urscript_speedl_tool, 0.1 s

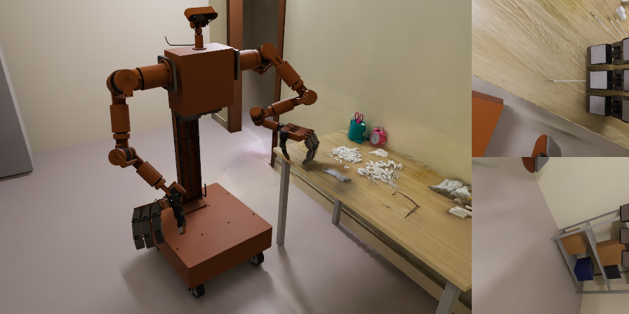R -256 970 1149, 46 80 -38, 70 -6 71, 114, tips -129 -30 147, -226 -162 111, -205 -196 107, -176 -221 95. L 320 956 1775, -23 97 -3, 95 23 23, 69, tips -134 54 133, -161 132 128, -137 160 125, -110 184 116. Base. Camera 987, 0 47 88, 100 0 0

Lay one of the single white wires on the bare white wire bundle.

speedl(in_tool([0.000, 0.000, 0.000, 0.00, 0.00, 0.00]), a=5) # right
rq_move(0) # right
set_thumb([0.000, 0.000, 0.000]) # right
set_index([0.000, 0.000, 0.000]) # right
set_middle([0.000, 0.000, 0.000]) # right
set_ring([0.000, 0.000, 0.000]) # right
speedl(in_tool([0.101, -0.020, 0.009, 0.05, -0.06, 0.03]), a=5) # left
rq_move(112) # left
set_thumb([0.000, 0.000, 0.000]) # left
set_index([0.000, 0.000, 0.000]) # left
set_middle([-0.005, 0.003, -0.010]) # left
set_ring([0.000, 0.000, 0.000]) # left
set_base([0.000, 0.000, -0.01])
